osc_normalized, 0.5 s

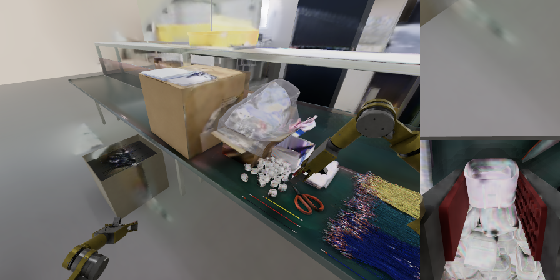R 558 -342 36, 27 25 -93, -78 62 -6, 28. L 569 423 -274, 74 1 -67, 2 -100 1, 83. Base. Camera 52 -2 533, 85 0 -53, 0 -100 -1

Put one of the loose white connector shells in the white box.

[-0.013, -0.013, 0.136, 0.084, -0.054, -0.098, 0.50, 0.000, 0.000, 0.000, 0.000, 0.000, 0.000, -1.00, 0.000, 0.000, 0.001]
